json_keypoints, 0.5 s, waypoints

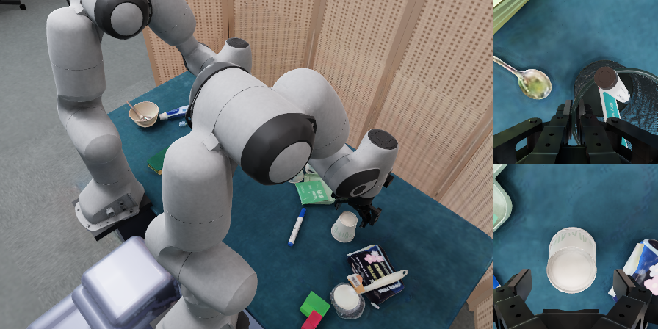R 465 -321 107, 0 0 -100, 7 -100 0, 78. L 485 212 89, 0 0 -100, -95 31 0, 5. Camera -122 -538 1010, 41 48 -77, 76 -65 0
{"right": {"points": [465.1, -320.9, 227.0, 461.8, -272.2, 107.0, 468.8, -369.7, 107.1]}, "left": {"points": [485.4, 212.3, 209.1, 473.6, 216.0, 89.1, 497.1, 208.5, 89.0]}}

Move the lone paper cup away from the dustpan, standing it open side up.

{"right": {"points": [469.6, -319.1, 194.8, 466.0, -270.3, 74.8, 473.1, -368.0, 74.8]}, "left": {"points": [485.6, 212.0, 209.1, 475.6, 215.0, 89.1, 495.0, 208.8, 89.0]}}
